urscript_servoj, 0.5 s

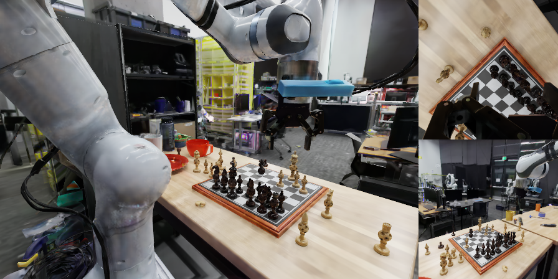R joints 3 -29 -21 -140 -10 112 -57, 380 -142 231, 0 0 -100, -71 70 0, 84. Camera -109 -381 387, 65 72 -24, 75 -67 0
servoj([0.0501, -0.5075, -0.3600, -2.4386, -0.1750, 1.9614, -0.9943])
rq_move(0)

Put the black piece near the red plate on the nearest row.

halt
